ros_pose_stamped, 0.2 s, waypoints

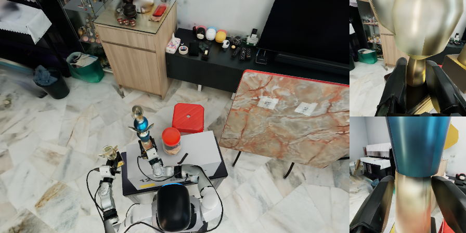R 362 142 561, 91 36 18, 37 -93 1, 45. L 297 316 515, 99 -14 0, -14 -99 0, 25. Camera -111 0 1526, 54 -2 -84, -7 -100 -2
right_pose: {position: {x: 0.3623, y: 0.1421, z: 0.5612}, orientation: {x: -0.628, y: -0.123, z: -0.755, w: 0.142}}
right_gripper: {position: 0.0454}
left_pose: {position: {x: 0.2975, y: 0.3160, z: 0.5147}, orientation: {x: 0.706, y: -0.047, z: 0.705, w: 0.049}}
left_gripper: {position: 0.0247}

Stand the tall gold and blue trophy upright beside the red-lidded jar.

right_pose: {position: {x: 0.3631, y: 0.1412, z: 0.5523}, orientation: {x: -0.629, y: -0.124, z: -0.754, w: 0.142}}
right_gripper: {position: 0.0000}
left_pose: {position: {x: 0.2977, y: 0.3160, z: 0.5146}, orientation: {x: 0.706, y: -0.047, z: 0.704, w: 0.049}}
left_gripper: {position: 0.0000}
